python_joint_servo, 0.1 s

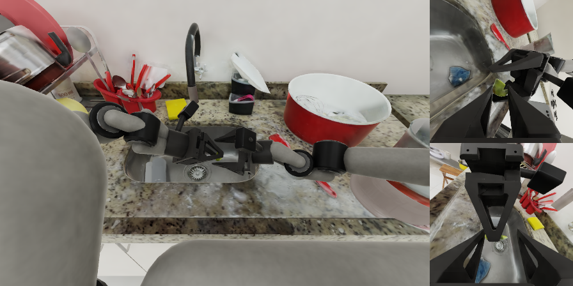R joints -46 59 -76 -123 15 -13 -9, 393 54 112, 23 93 -28, 88 -9 46, 59. L joints -49 80 -64 -132 105 29 -10, 380 59 116, 20 -82 -54, -40 -57 72, 27. Torso joints 639. Base. Camera 63 60 476, 71 0 -71, 1 -100 0
right.servo_j([-0.806, 1.029, -1.324, -2.141, 0.256, -0.220, -0.160])
right.gripper.move(0.059)
left.servo_j([-0.847, 1.394, -1.110, -2.300, 1.830, 0.512, -0.171])
left.gripper.move(0.027)
torso.move(0.639)
base.move(0.000, 0.000, 0.000)

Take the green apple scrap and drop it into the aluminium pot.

right.servo_j([-0.806, 1.029, -1.324, -2.141, 0.256, -0.215, -0.160])
right.gripper.move(0.060)
left.servo_j([-0.847, 1.394, -1.110, -2.300, 1.829, 0.512, -0.171])
left.gripper.move(0.022)
